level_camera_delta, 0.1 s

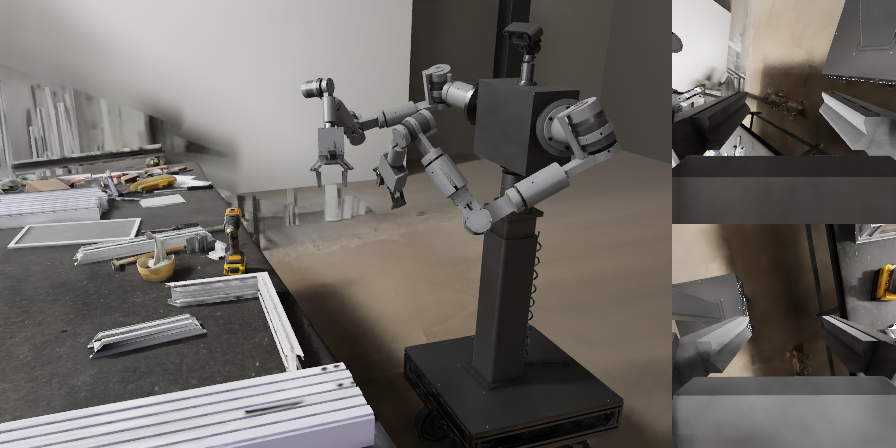R -13 617 2057, 4 95 -30, -99 0 -14, 74. L 160 585 1860, -4 70 71, 46 65 -61, 74. Base. Camera 864, 0 34 94, 100 0 0

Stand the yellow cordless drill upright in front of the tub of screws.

R500500500 L500500500 B510502500
